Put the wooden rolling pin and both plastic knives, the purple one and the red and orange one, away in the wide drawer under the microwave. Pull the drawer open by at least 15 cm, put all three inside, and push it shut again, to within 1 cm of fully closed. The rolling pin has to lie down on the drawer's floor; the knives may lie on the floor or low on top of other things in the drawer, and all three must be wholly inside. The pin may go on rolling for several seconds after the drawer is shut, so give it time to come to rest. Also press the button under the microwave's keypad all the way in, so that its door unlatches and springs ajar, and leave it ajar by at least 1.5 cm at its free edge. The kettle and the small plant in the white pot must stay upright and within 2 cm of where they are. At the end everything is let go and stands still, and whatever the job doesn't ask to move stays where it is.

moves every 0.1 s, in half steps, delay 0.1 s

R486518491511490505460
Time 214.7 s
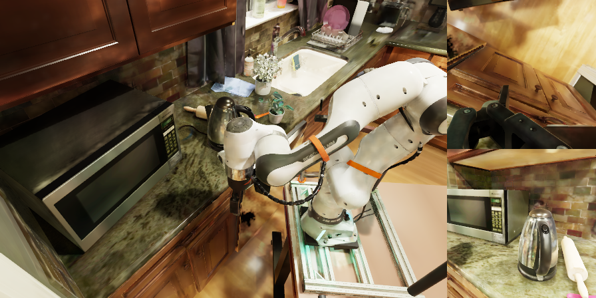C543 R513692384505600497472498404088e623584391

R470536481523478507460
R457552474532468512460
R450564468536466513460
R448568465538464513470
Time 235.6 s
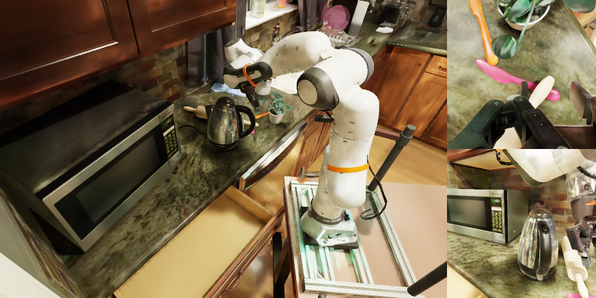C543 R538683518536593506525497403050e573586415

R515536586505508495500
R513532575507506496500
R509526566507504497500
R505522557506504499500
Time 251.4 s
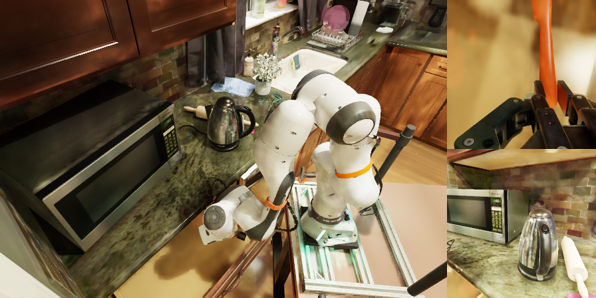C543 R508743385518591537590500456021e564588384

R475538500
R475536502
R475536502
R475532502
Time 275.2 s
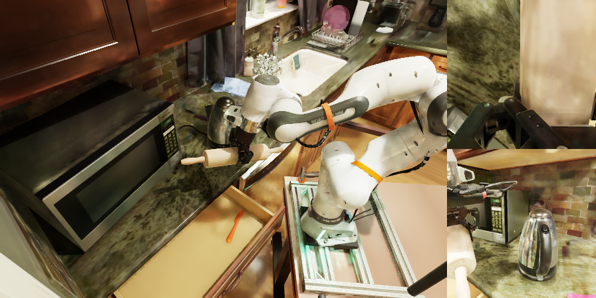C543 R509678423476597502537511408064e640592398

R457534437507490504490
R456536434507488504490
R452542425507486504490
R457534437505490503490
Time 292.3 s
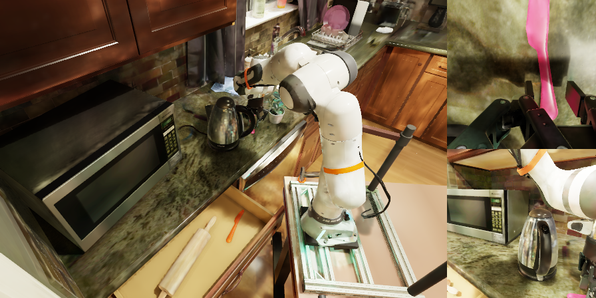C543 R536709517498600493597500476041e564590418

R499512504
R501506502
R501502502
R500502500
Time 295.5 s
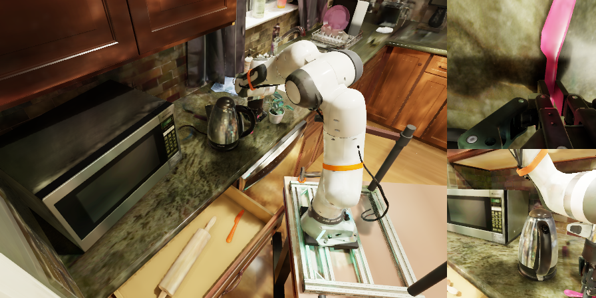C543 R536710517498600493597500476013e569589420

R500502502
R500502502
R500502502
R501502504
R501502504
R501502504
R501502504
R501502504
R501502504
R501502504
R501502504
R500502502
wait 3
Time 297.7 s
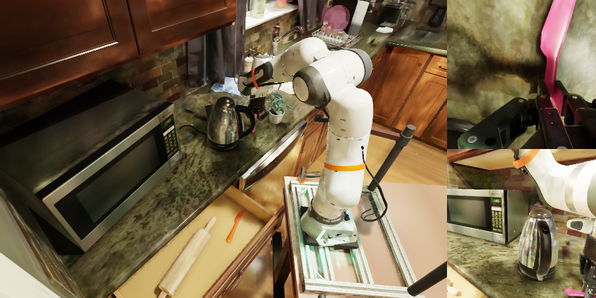C543 R539705515497600494597501478013e576586418

R541450370482498525490
R541456368482498525490
R530466388485498521490
R534474389485500521490
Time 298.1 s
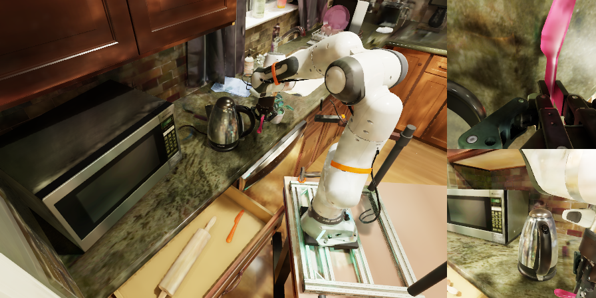C543 R545699503490599489597507478013e595582412

R540478388484502517490
R546482383482502516490
R536484399487502513490
R523484394489502510490
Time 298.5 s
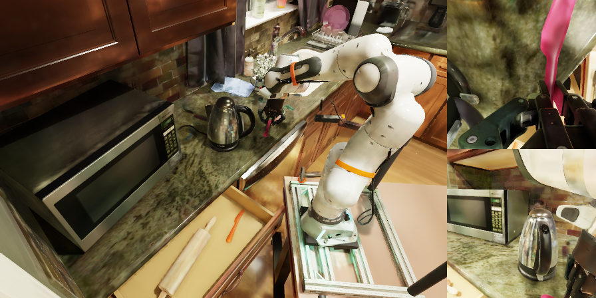C543 R551697492484597483596512476013e610582405

R513488384490504506490
R509490373489504502490
R506492393491502502490
R500494393494502499490
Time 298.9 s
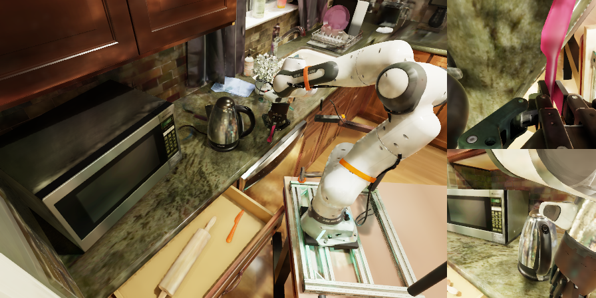C543 R553695480482596481596512473013e621584398

R495496390495504497490
R489498378495504495490
R493498398497502495490
R491500397497502493490
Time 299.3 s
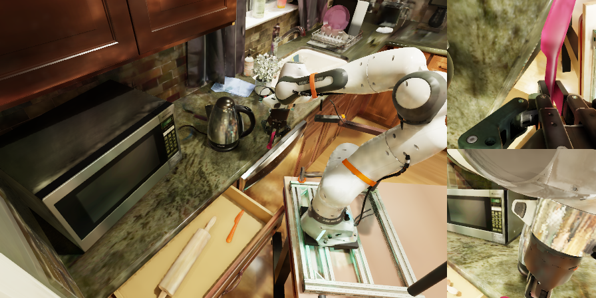C543 R551695468484597480595509471013e627586391

R489502397497502493490
R483506387498502491490e554530461
R489506405498500491490
R483508406498500491490
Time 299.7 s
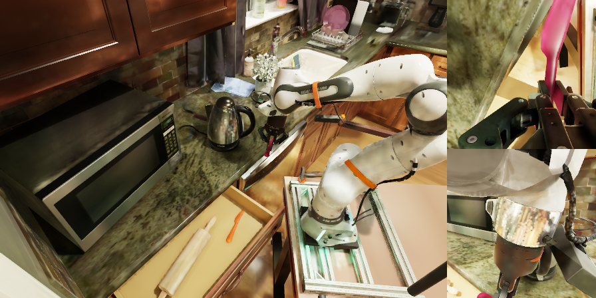C543 R548695456488597480595505470013e631588386

R475510404496500489490
R467512396497500487490
R472512409496500491490
R468514408494500490490
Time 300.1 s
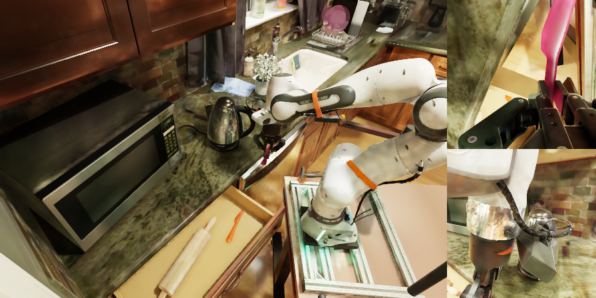C543 R543696446494598482595500469013e633589385

R464516407494500490490
R457520402494500488490
R466520418496500491490
R466526418496500489490
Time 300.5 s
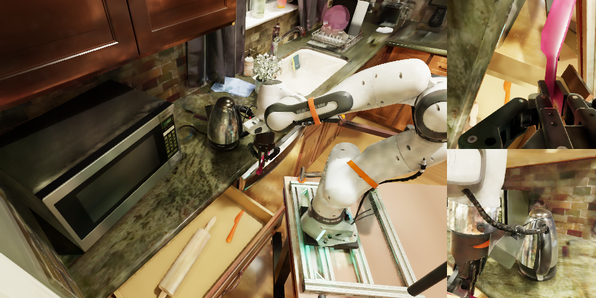C543 R538698435499598482595495470013e632588386

R464532418498502489490
R455536411498502489490
R464532426498500491490
R466538426500500492490
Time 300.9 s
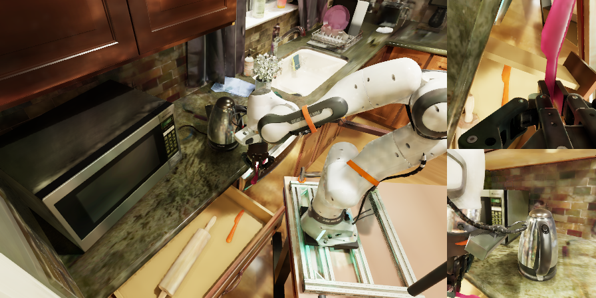C543 R532701425505598483595490470013e628586388

R464540424500502492490
R460544415502502490490
R469538429502502492490
R470542427502502492490
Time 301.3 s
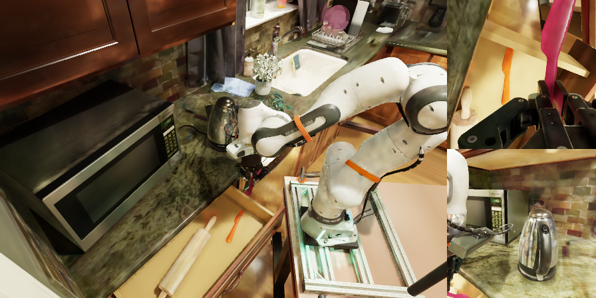C543 R527705415509599485594487469013e622584391

R470546427501502494490
R465550420504502493490
R473542432503502495490
R475548432504502493490
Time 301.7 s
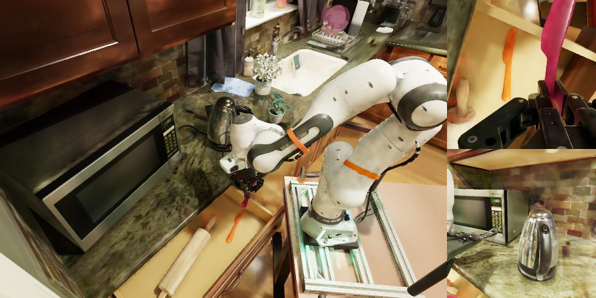C543 R522711406511599489594486469013e614582392

R473552432503502495490
R470560425503502495490
R476550437501502494490
R479560440502504492490
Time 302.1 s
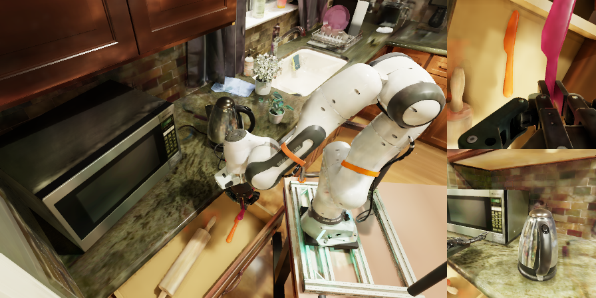C543 R519718397513599492594485468013e605580392

R481566442503508495490
R480578438503510495490
R486566445503508495490
R492574453501508494490
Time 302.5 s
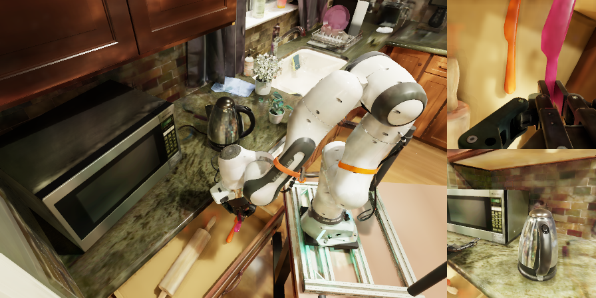C543 R516726389514599495593485466013e593580392

R494574464501508494490
R495576470501510496490
R498570473501508496490
R499562479501506496490
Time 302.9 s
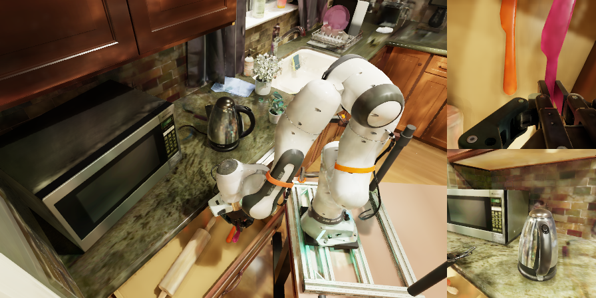C543 R515735385515599496591484463013e582581392

R499552485
R498542489
R499534494
R501530494
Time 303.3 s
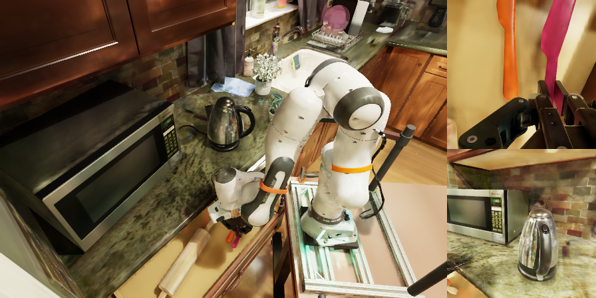C543 R515743383516599495590483461013e572584392

R501526494
R503526495
R503524495502502499490
R503520497
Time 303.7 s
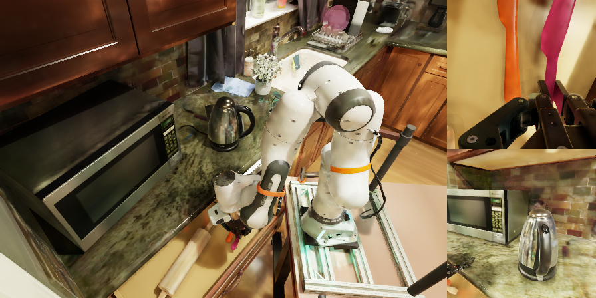C543 R514746383517599495590483460013e568585393

R503514497
R502508499
R502506499
R502504499
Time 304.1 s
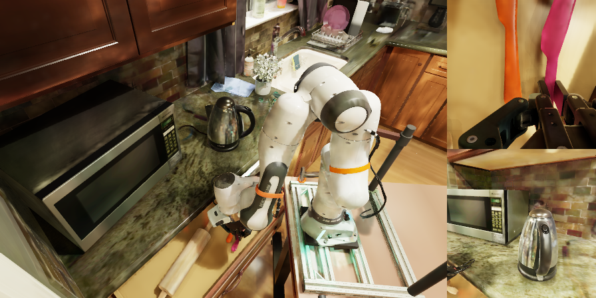C543 R514748382517598495590483460013e566586393

R504504499
R504502501
R501502502
R501500504
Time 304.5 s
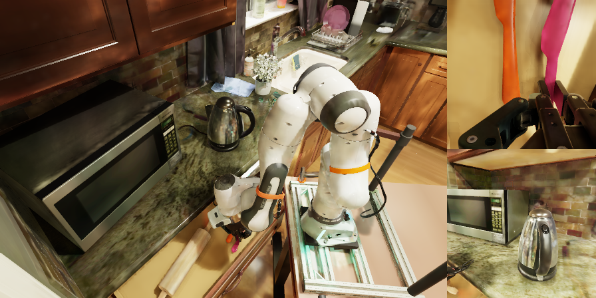C543 R515749382517598496590483460013e565586392

R501500504
hold
hold
hold
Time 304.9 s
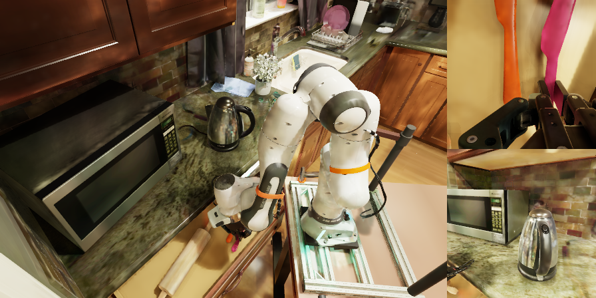C543 R515749382517598496590483459013e565587392

hold
R502500500500500500517
R502500500500500500517
R500454498506498501517
R501406496512498503508
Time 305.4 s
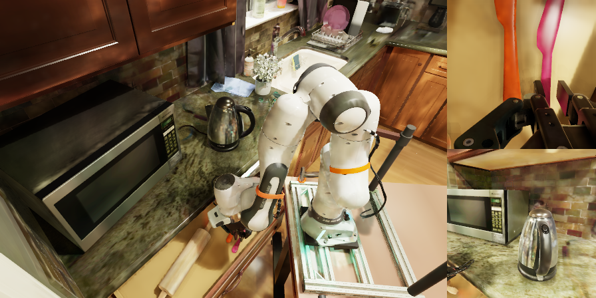C543 R515749382517598496590483459026e567586392

R505362487516498502500
R511330480520500503500
R514360485516500504500
R521386480522506509500
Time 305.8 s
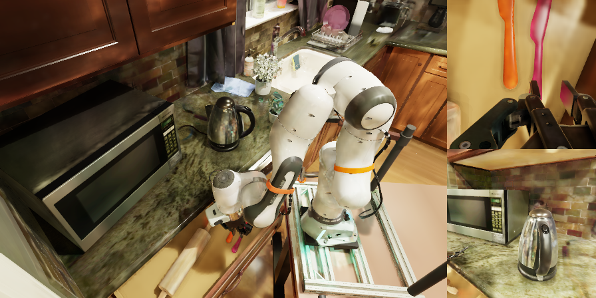C543 R513734380516599503591486460030e579582391

R528412478529514515500
R537430472537520519500
R541434466540522524500
R544438463543524526470
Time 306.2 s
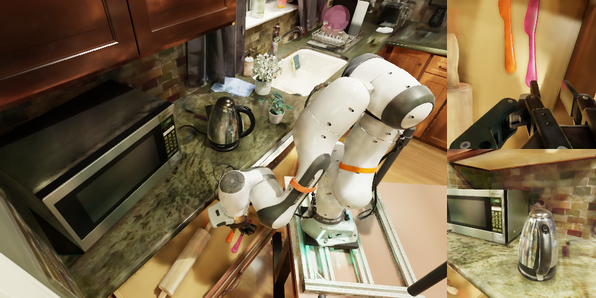C543 R514722374508599515589500454030e595580389

R543442465545524527470
R543450467545526529473
R538460468545526529483
R534472467542524532493
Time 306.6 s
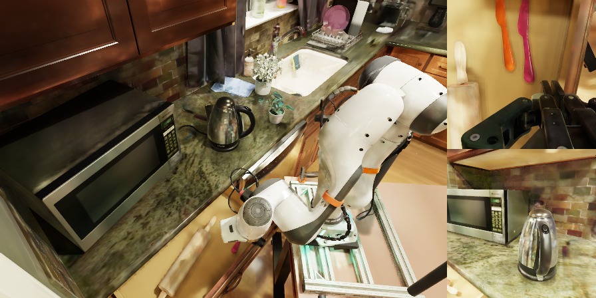C543 R519716366498594534582522446003e605581385

R529480464539520536500
R527494465536516541500
R525506465531512544500
R525522465528510546500
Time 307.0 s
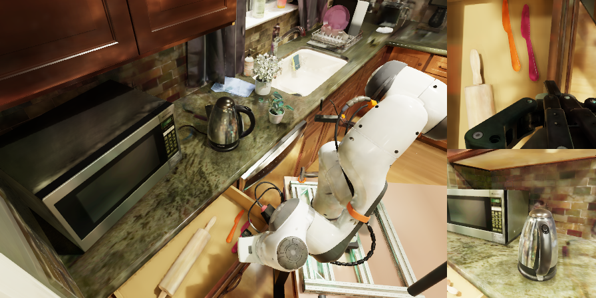C543 R524714359482585550570546446000e609582381

R525534465526510545500
R522544466526510545500
R520548468524512538500e236518506
R512542466512512527500
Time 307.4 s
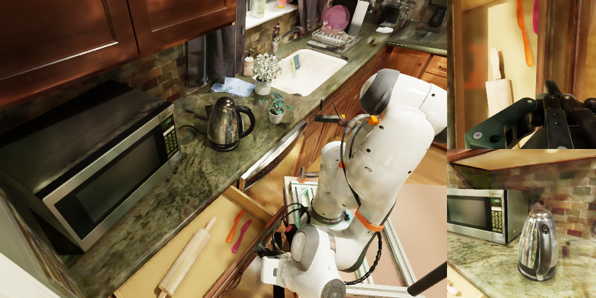C543 R527718355461568562554572456000e601583376

R511560461507512522500
R513574464509512525500
R512592476510508521500
R509608488509506516500
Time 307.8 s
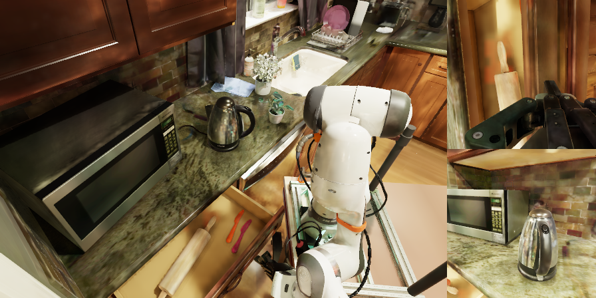C543 R528725351451558565540581458000e570588375

R502604499507504512500
R487596511507504512500
R475586519507502512500
R470558522508502510500
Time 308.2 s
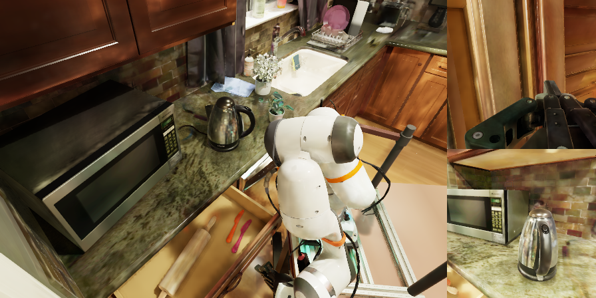C543 R528741351447554565535584459000e549602368

R470534522507504506500
R471510520507504506500
R467496519505504505500
R466490521505502505500
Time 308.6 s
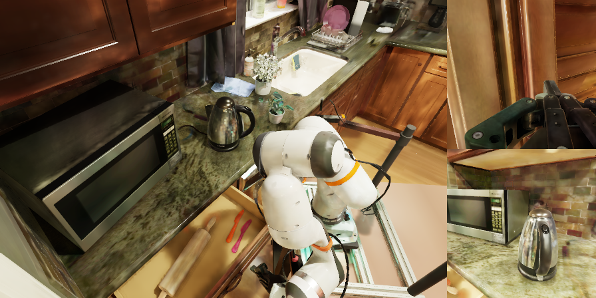C543 R525749354446553566533585459000e542609365

R468488523505502503500
R462488532505502503500
R456488539
R440488556
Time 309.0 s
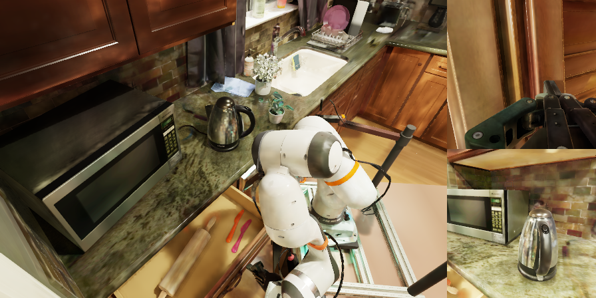C543 R522749355445552566532586460000e541609366

R421486574e507474543
R426486573e509472541
R419480582506504499500
R419474584
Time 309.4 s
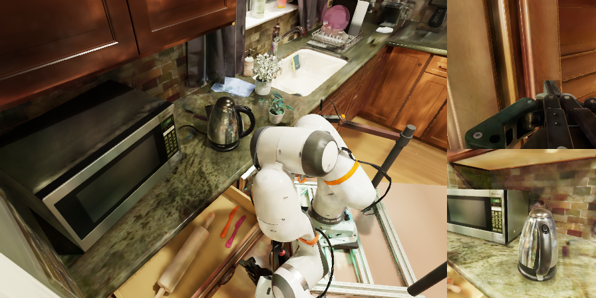C543 R514751361445551566531586459000e540609369

R421474582
R417472585
R414472589
R417472585
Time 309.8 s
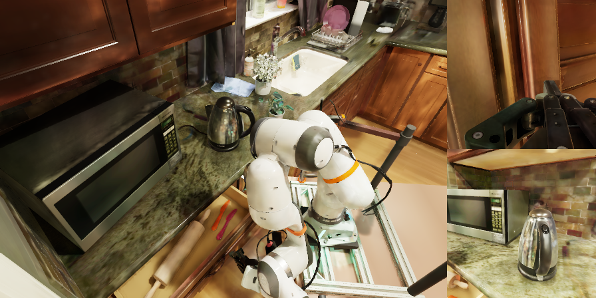C543 R504751369446551567531586459000e539608375

R414472587
R414472589
R418472586
R416472587
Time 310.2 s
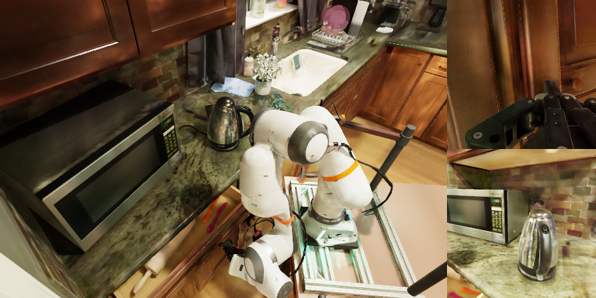C543 R494751379445551566531586459000e539606380

R414472587
R417472583
R435472569
R442472563
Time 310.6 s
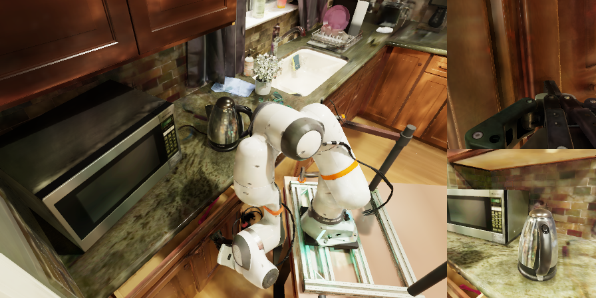C543 R485751387445551566532586459000e538606385

R448472556
R451472550
R454472549
R456472547
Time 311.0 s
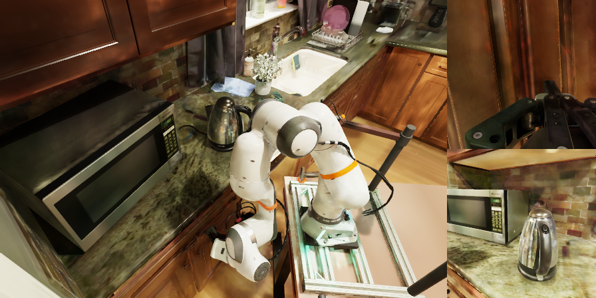C543 R480751392446551566531586459000e538606388

R459472544
R461472542
R462472540
R462472540
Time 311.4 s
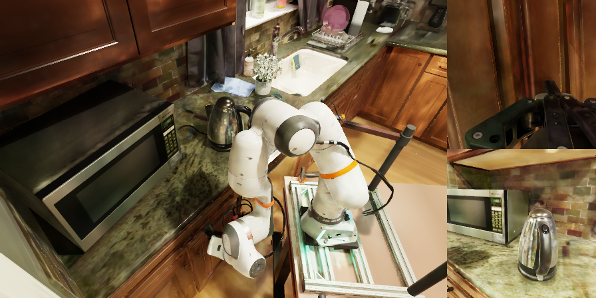C543 R477751394446552566532586459000e537606389

R464472539
R467472535
R472472532
R475474529
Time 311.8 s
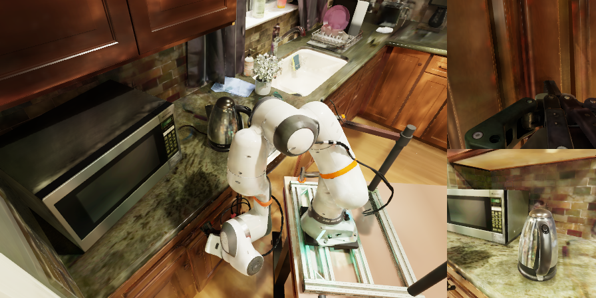C543 R475751396446552566532586459000e537606390

R475474529
R475474529
R475474529
R475474529
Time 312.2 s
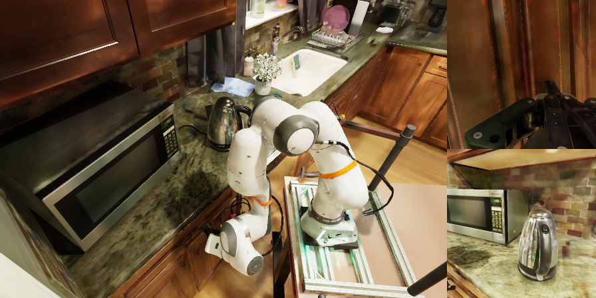C543 R475751396446552566532586459000e537606390

R475474529
R475474529
R495462511
R516450493
R536438476506500501500
